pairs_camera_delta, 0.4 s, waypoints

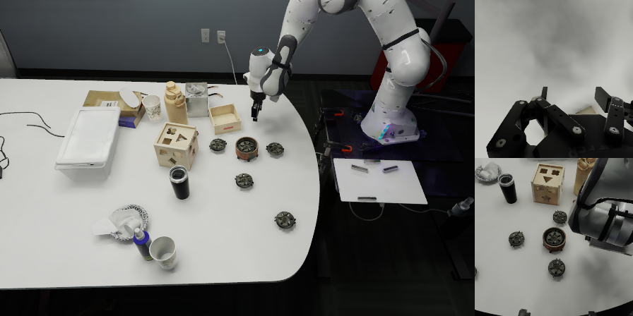R 95 -207 1567, 1 64 77, -28 74 -61, 76. Camera 1140, 0 -64 -77

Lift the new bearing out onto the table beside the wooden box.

position x=-15 y=+23 z=-52 rotation rx=-0.1 ry=-2.5 rz=-2.7 grip=-30
